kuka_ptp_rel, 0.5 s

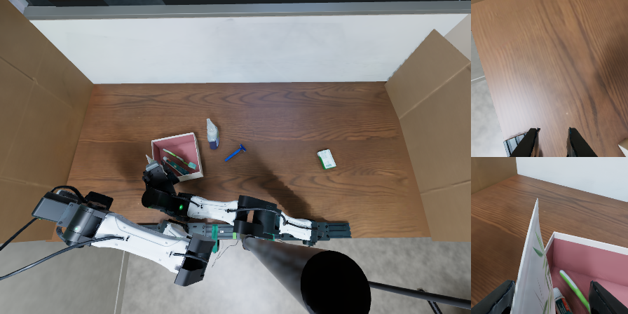R joints 79 134 100 11 48 16, 241 329 172, 84 46 -27, 49 -87 2, 43. L joints 69 54 65 -66 0 0, 79 470 267, 19 53 -83, 94 -33 0, 19. Camera 28 31 907, 32 0 -95, -1 -100 0

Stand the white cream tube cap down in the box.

R: PTP_REL {A1 -0.04, A2 -1.93, A3 3.37, A4 -5.17, A5 0.23, A6 0.57}
R: GRIP(71.9)
L: GRIP(19.4)
